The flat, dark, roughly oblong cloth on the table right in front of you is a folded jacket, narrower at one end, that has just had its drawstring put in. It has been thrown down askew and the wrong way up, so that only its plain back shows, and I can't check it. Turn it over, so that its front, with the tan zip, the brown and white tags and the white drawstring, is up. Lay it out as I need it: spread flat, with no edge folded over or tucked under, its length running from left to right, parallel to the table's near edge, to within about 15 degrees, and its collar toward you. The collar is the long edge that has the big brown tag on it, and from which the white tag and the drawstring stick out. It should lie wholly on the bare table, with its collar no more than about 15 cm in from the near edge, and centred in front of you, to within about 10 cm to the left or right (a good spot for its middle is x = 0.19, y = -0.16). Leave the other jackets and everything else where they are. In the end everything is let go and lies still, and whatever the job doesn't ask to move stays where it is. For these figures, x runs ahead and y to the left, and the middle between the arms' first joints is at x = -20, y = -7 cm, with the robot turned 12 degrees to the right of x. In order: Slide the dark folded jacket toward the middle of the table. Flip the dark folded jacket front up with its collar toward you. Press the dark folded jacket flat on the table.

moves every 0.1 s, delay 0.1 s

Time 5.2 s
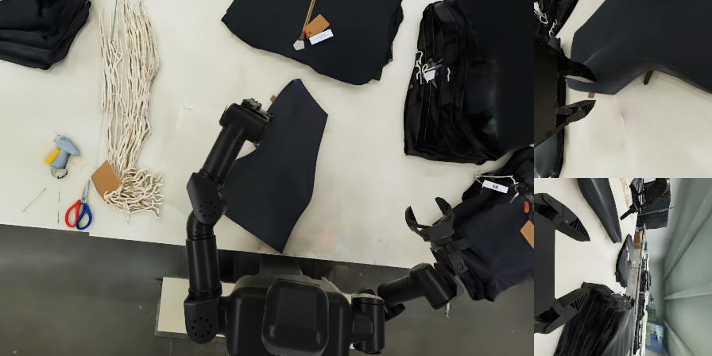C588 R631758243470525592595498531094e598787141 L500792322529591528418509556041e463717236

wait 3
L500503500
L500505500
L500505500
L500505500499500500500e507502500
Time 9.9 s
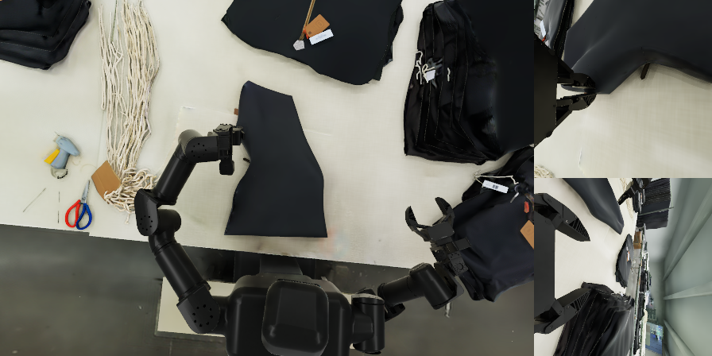C588 R631758243470525592595498531094e598787141 L471797306511592539401509505010e420736223

L492500494500496500491
L494500495500496500491
L494500496500496500491
L495500496500497500491
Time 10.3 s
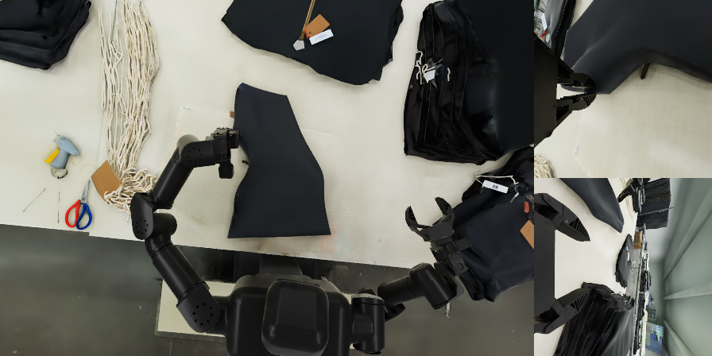C588 R631758243470525592595498531094e598787141 L469797304509592539400509501010e417737220

L494500496500497500491
L495499496
L496500498
L498500500
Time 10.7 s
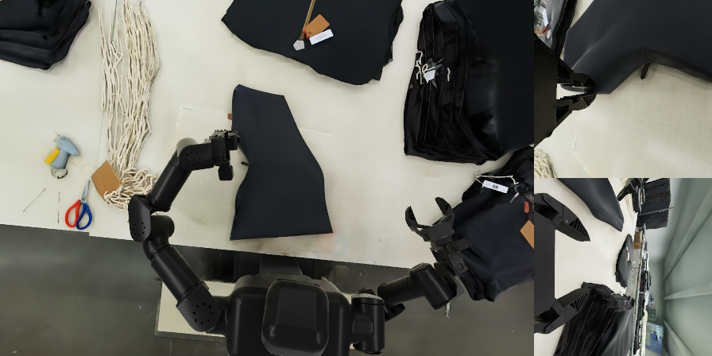C588 R631758243470525592595498531094e598787141 L468797302508592539400510498010e415737219

hold
hold
hold
L491500492501493500491
L483500484501488501491
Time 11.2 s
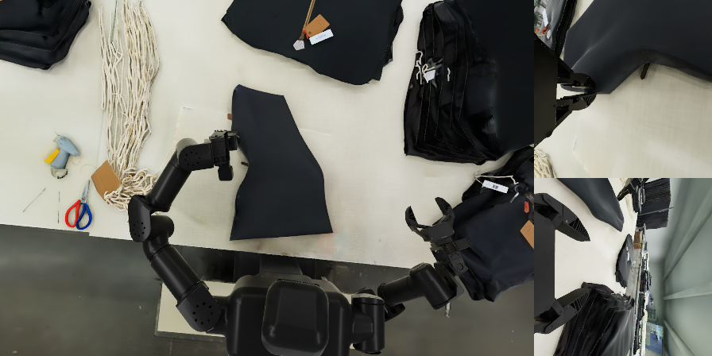C588 R631758243470525592595498531094e598787141 L465796300505591540401509492010e412738215

L481501474500486501491
L483501469500485500491
L489501476500489499491
L491501474500489500491
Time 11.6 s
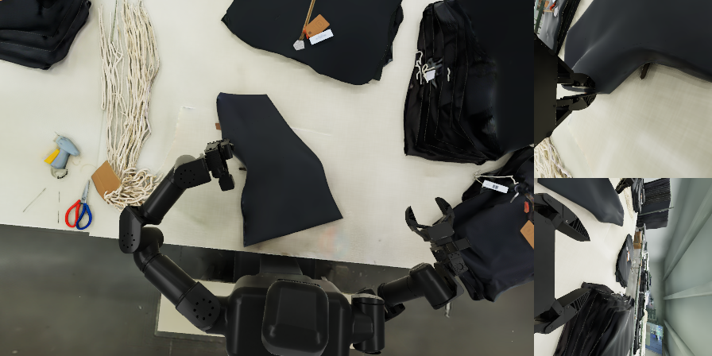C588 R631758243470525592595498531094e598787141 L459797291498591541404509475010e404740208

L489500469500486500491
L492501474499489500491
L494501473499489500491
L493500468500486499491
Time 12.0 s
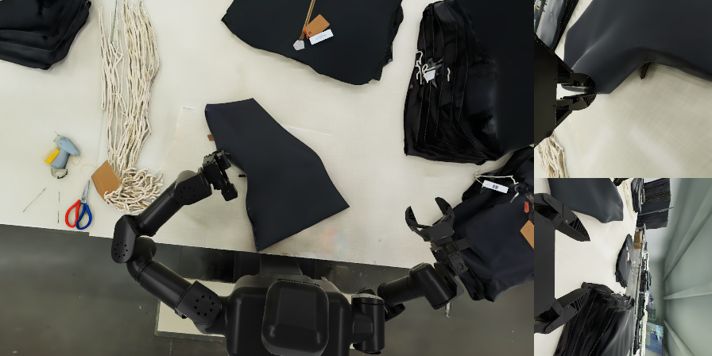C588 R631758243470525592595498531094e598787141 L455796281490591539410509457010e399740200

L494501473500489500491
L497501472500489500491
L497501467500486500491
L498501473500489500491
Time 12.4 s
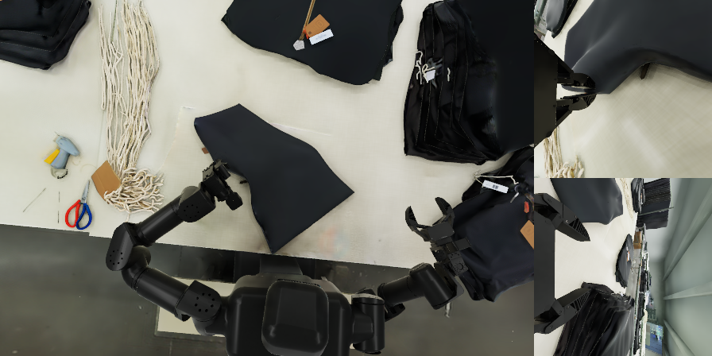C588 R631758243470525592595498531094e598787141 L452796269483591537420509440010e395740194

L501501472500489500491
L501501466500486500491
L503502471499490499491
L505503471499489499491
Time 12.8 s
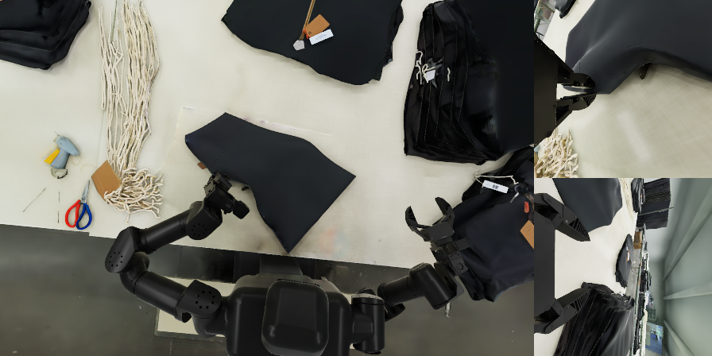C588 R631758243470525592595498531094e598787141 L452797258477591534431509428010e395741192

L505501467500485500491
L511504465499486499491
L510503470499488500491
L506503477500490501491e517447547
